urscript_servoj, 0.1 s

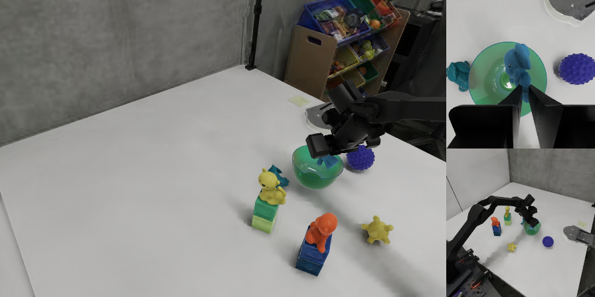R joints -13 147 119 -37 11 13, 565 -162 138, 37 -28 -89, -48 -87 7, 6. Camera 299 490 675, 57 -51 -65, -65 -76 2
servoj([-0.2237, 2.5604, 2.0764, -0.6393, 0.1929, 0.2194])
rq_move(236)

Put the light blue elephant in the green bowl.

servoj([-0.2236, 2.6020, 2.0347, -0.5358, 0.2077, 0.2578])
rq_move(253)
